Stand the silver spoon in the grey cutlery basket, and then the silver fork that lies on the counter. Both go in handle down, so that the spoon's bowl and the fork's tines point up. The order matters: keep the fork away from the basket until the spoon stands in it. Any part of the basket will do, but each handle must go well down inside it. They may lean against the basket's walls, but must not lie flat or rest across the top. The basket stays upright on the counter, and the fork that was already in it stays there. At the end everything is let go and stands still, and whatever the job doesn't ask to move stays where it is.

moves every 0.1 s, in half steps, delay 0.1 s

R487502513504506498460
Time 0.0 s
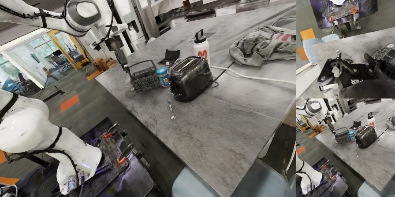C535 R447558396499598479458518589088e368456327

R476504529508510497460
R452512555514522495460
R431520574520530493469
R410532596523540491478
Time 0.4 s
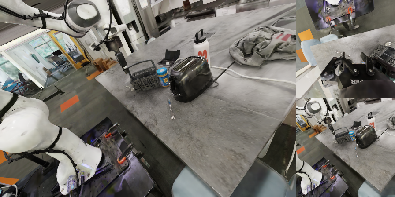C535 R443560402499599484466514593056e368456328

R395540607525548490488
R390548615525552490500
R390554617523554491500
R396562618522556495500
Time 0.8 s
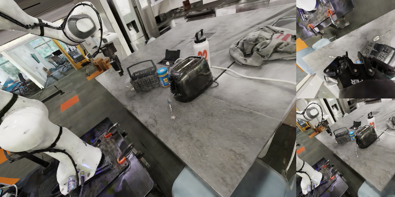C535 R427566420502600496489504599043e366456330

R404570620520558499500
R410580624520558501500
R413586629520558503500
R422592627522556505500
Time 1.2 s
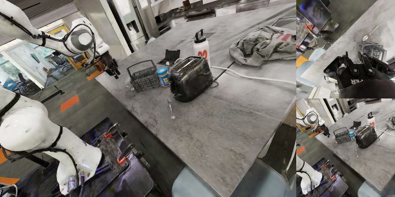C535 R412577438504600507517493598043e370457336

R430594628522554505500
R442596628522552507500
R450598629522550507500
R460606628523548510500
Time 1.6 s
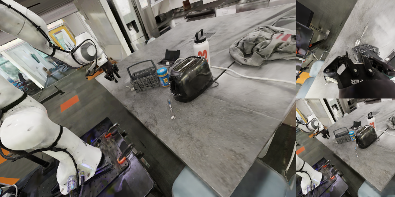C535 R402590455506598517542482589043e380461349

R470614626527548512500
R488616615529546512500
R501616604529542510500
R515600585528536508500
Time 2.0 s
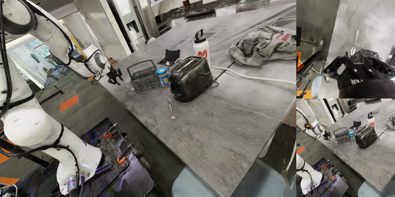C535 R398606471507595530562472574043e388470365

R521584572526530506500
R521558553520522503500
R519538541516516501500
R512518529510508501500e472524534
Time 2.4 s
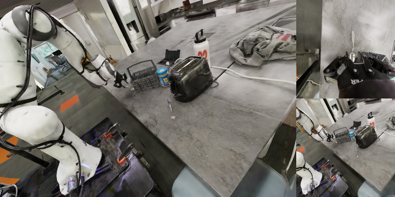C535 R401617478508592539571467562043e387478377

R507506520506504498500e477512519
R503500514
R501498510
R506498506
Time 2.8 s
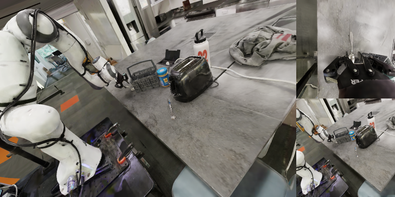C535 R401618480509591540572466560043e385480380

R506498506
R504500504
R500500504
hold
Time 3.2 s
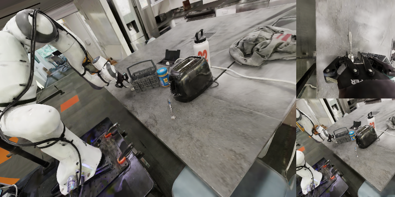C535 R402618480510591541573465559043e385480380

hold
hold
hold
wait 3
R506518504500500500477
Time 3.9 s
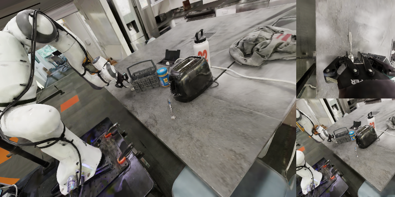C535 R402618480510591541572465560043e385481381

R509536511500500502477
R513554515500500502480
R515564519500498502490
R515556519
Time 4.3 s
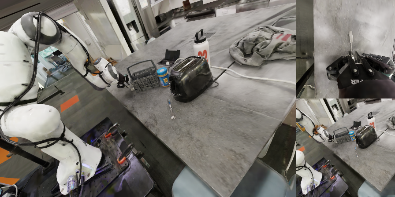C535 R403623481509591541572466560020e385484383

R515544517e506538530
R511526513e503524518
R505512508
R494502506
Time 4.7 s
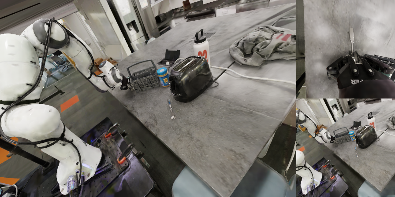C535 R406629483509591541572465560020e386489387

R492498503
R492498501
R492500501
R494500500500500500479
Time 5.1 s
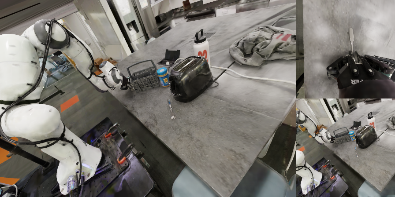C535 R405629483509591541572465560020e386489387

R498500500500500500479
R500500498500500500482
R500500498500500500492
R500500498500500500493
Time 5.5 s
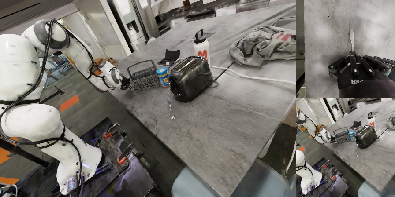C535 R405629484509591541572465560006e385489387

R500500498500500500493
R500500498500500500493
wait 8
R494488500
R486476499
R478456499490498493493
R470438498481496487493
R464410498469492478493
R460386501462488471493
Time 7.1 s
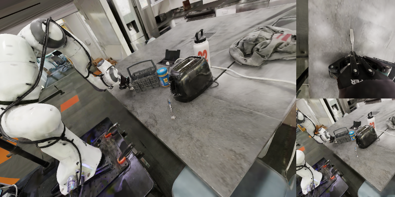C535 R401625484512593535568467565006e381485385

R464356504456484465493
R472336504455478459493
R498320506451476453494
R521312509451474451493
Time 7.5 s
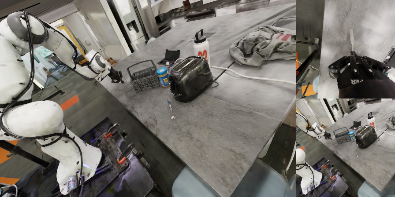C535 R393605485525596515555473579006e372477379

R555322516449476447494
R581334521450478443493
R605364523448484438494
R616390528450488437494
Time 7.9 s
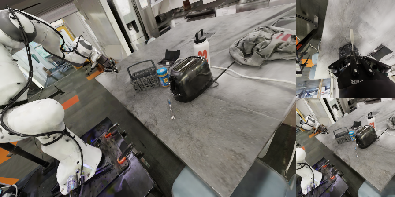C535 R401579484548587496539483591006e367476377

R620428532450494433494
R618452534452498431493
R604474531458502433493
R590484530462504435494
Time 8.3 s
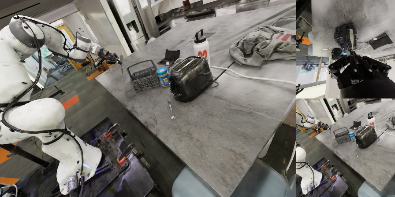C535 R417571485572566479532495594006e364486386

R572488527470504442493
R559488524475504448494
R543486521483504459494
R533482518488502467494
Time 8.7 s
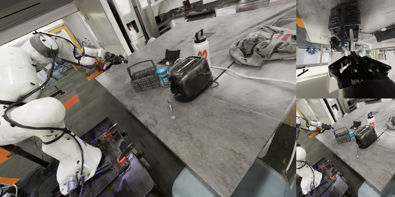C535 R426574486585543469534501594006e360499395

R521474517493502478494
R513470515497500484494
R509468513499500488494
R507468510499500490494
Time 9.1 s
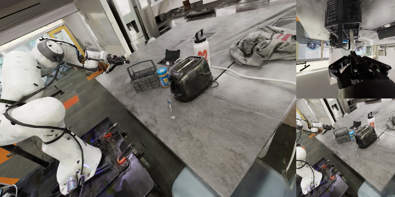C535 R428574487587537468534501594006e359505398

R507470509499500492494
R507472509499500492494
R506480506499500492494
R504488504
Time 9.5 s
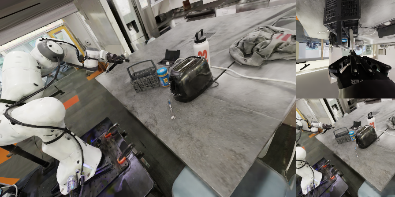C535 R429571488588535468534500594006e359505398

R502496502
hold
hold
hold
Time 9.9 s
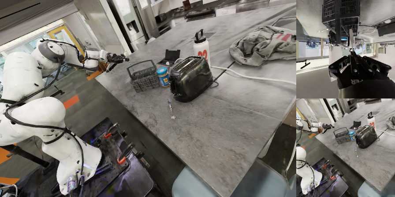C535 R429571488589533468534500594006e359507398

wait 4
R500514498
R502528498
R502560498
R502588500
R502612502
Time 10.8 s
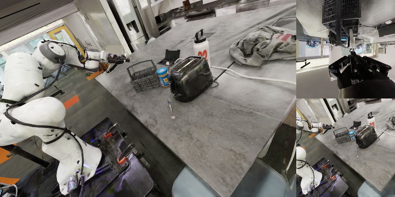C535 R429575487589532467534502594006e359509399

R502624504
R502618506508502503494
R501606508508502505494
R503584508510504505494
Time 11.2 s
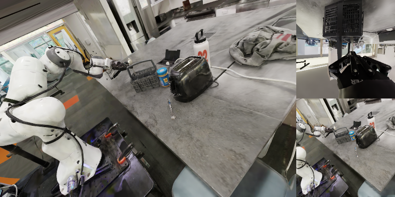C535 R429590487590529468533503594006e358517402

R501566508510504507494
R501544508512504507494
R501530508511504509494
R499524508511504509494
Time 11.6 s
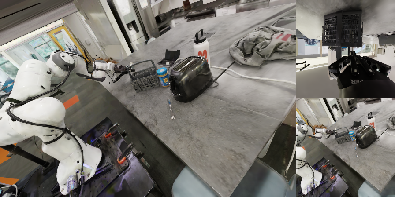C535 R430595487590529468533503594006e359522403

R500522506509504509494
R500522504509504509494
R500524502508502507494
R502522502508502507538
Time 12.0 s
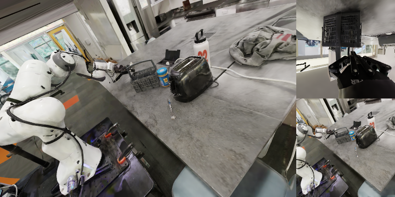C535 R429596488589531468534502594006e359522403

R500516500506502504538
R500508500504502502536
R498502500502500500527
R498500502500500500518
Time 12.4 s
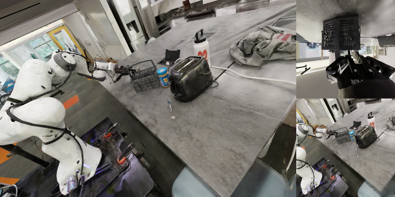C535 R430598488588534468535500594035e360522403

R498500500498500500509
hold
hold
hold
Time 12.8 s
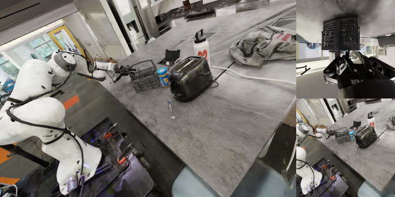C535 R429599488588534468534500594044e360522403

hold
R500496498
R500496498
R486484503
R472474506
R447458513495496508500
R429446515491494515500
R421438509484486533500
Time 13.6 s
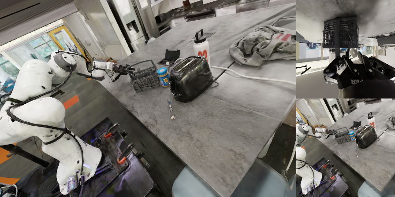C535 R425595490588535468533501594044e359520403

R422430501477480551500
R427424483472472560500
R434424470472468566500
R448430440472462566500
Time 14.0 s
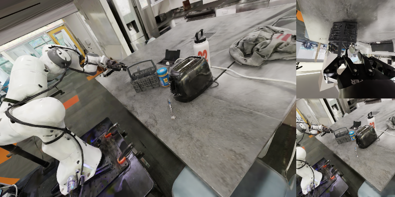C535 R413586493580553472521519596044e360509399

R457438415474458566500
R477454384474452564500
R493466361476448563500
R513480338478444561500
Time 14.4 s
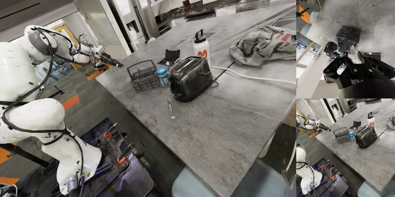C535 R410577486565573479493534594044e366487387

R526492323480442559500
R540504310484440555500
R549512303489438553500
R557520299493438550500
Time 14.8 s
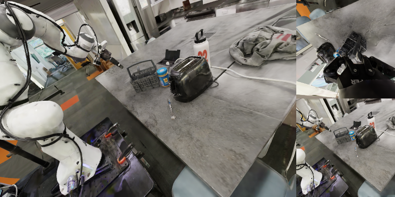C535 R419577467547587486457536583044e374469367

R561526302497440546500
R565532308499442540500
R566536314502444534500
R566540324504446528500
